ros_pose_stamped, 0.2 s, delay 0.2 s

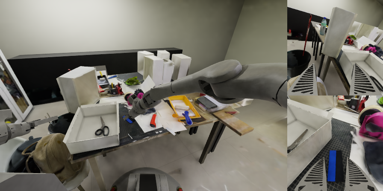R 429 138 27, 46 46 -76, 71 -70 0, 64. L 262 574 142, 90 -18 -40, -7 -96 28, 113. Base. Camera -235 23 590, 87 1 -50, 1 -100 0
right_pose: {position: {x: 0.4290, y: 0.1376, z: 0.0271}, orientation: {x: -0.866, y: -0.361, z: -0.319, w: 0.131}}
right_gripper: {position: 0.0640}
left_pose: {position: {x: 0.2618, y: 0.5738, z: 0.1418}, orientation: {x: 0.836, y: 0.043, z: 0.529, w: 0.137}}
left_gripper: {position: 0.1127}
base: {forward: 0.0000, left: 0.0000, turn_left: 0.000}

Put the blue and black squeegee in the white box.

right_pose: {position: {x: 0.4318, y: 0.1387, z: 0.0217}, orientation: {x: -0.866, y: -0.361, z: -0.319, w: 0.133}}
right_gripper: {position: 0.0578}
left_pose: {position: {x: 0.2618, y: 0.5738, z: 0.1418}, orientation: {x: 0.836, y: 0.043, z: 0.529, w: 0.138}}
left_gripper: {position: 0.1140}
base: {forward: 0.0000, left: -0.0001, turn_left: 0.000}
